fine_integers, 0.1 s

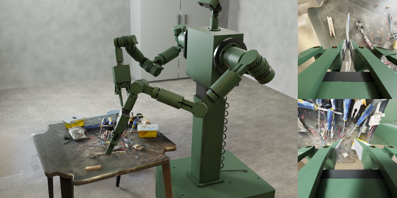R 485 -90 165, -3 30 -95, -100 -6 1, 33. L 661 221 57, 38 -11 -92, -28 -96 0, 10. Camera 992 1674 860, -32 -88 -34, -94 34 0
48475,-9014,16520,-21257,19975,3364,3306,66132,22096,5677,29911,-4250,6133,1037

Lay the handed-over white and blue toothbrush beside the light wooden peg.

48464,-9023,16510,-21252,19967,3373,3446,68118,27662,4992,30542,-1134,6681,495
